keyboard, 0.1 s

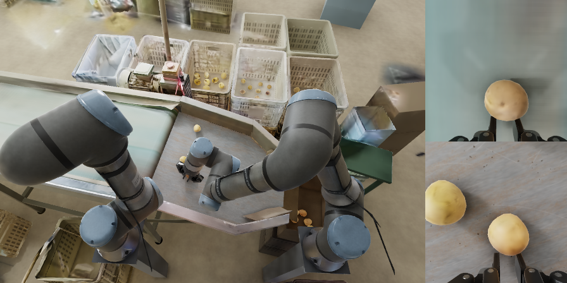R -110 1045 487, -26 97 5, 83 25 -50, 20. L -471 979 553, 6 100 -2, -21 0 -98, 21. Camera 1494, 1 83 55, 100 -1 0

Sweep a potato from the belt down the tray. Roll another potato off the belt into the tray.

R> d13 f3 w9 L> d10 r1 s2 q1 x1
